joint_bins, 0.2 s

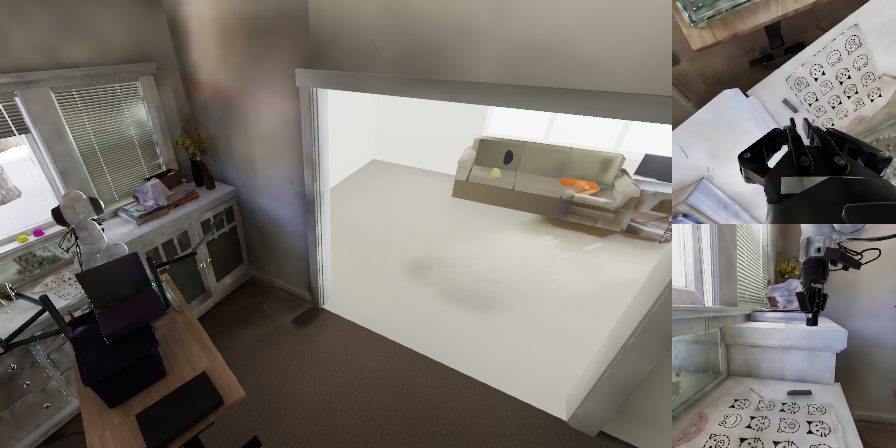R joints -4 -23 2 -148 0 127 17, 406 -13 245, 1 -1 -100, 31 95 -1, 20. Camera -2008 -5 1477, 63 -58 -52, -68 -73 0

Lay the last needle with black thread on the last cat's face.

120 133 111 139 121 123 98 57
